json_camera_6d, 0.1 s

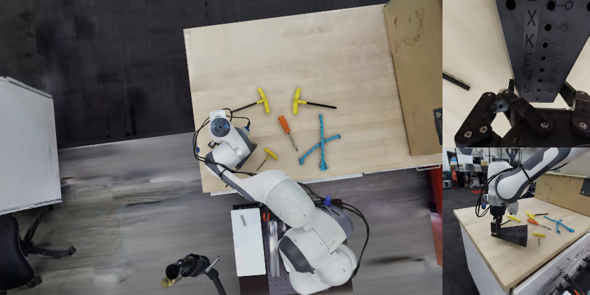R -7 -53 1231, -1 4 100, -61 79 -4, 72. Camera 1271, 0 -7 -100
{"arm": {"position": [-0.007, -0.053, 1.231], "rotation": [0.789, 0.614, -0.019, -0.614, 0.788, -0.037], "gripper": 0.072}}

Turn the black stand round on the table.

{"arm": {"position": [-0.012, -0.066, 1.233], "rotation": [0.605, 0.795, -0.050, -0.796, 0.604, -0.042], "gripper": 0.032}}
